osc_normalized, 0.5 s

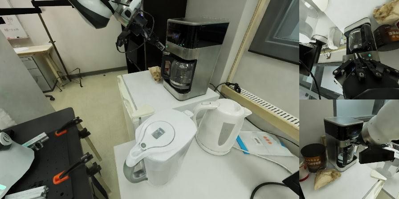R 655 109 259, 59 -47 -65, 62 78 -1, 8. Camera 294 -375 414, 41 68 -61, 85 -53 -2

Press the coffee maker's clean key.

[0.034, -0.165, 0.050, 0.046, 0.064, 0.117, 1.00]
